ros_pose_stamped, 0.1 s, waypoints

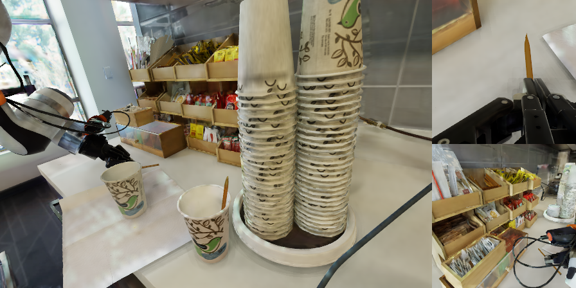R 471 130 20, 60 -43 -68, -60 -80 -2, 6. Camera 203 -516 329, 66 64 -39, 65 -75 -12
pose: {position: {x: 0.4711, y: 0.1304, z: 0.0198}, orientation: {x: 0.867, y: -0.295, z: 0.384, w: 0.117}}
gripper: {position: 0.0058}

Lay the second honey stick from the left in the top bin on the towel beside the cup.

pose: {position: {x: 0.4710, y: 0.1277, z: 0.0345}, orientation: {x: 0.862, y: -0.284, z: 0.399, w: 0.131}}
gripper: {position: 0.0194}
